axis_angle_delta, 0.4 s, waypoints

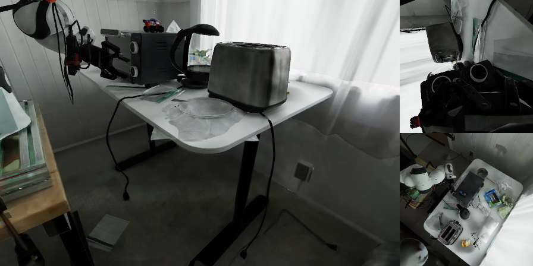R 386 141 82, 65 -68 -33, -14 31 -94, 64. Camera 115 -648 236, 56 67 -49, 78 -63 2

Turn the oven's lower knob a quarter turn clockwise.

position: 1.6 -1.5 -1.0; rotation: -0.37 0.71 0.60 1.4; gripper: 6.4
